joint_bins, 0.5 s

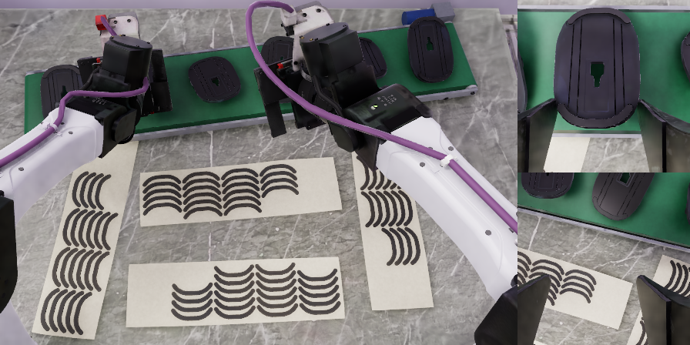R joints 31 101 87 -30 5 5, 411 -70 186, 66 30 -69, 41 -91 0, 85. L joints -18 108 72 -10 -23 -20, 472 207 91, 75 16 -65, 20 -98 -1, 77. Camera 2 -5 863, 39 -1 -92, 3 -100 2

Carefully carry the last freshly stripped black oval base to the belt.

128 128 128 128 128 128 255 128 128 128 128 128 128 193
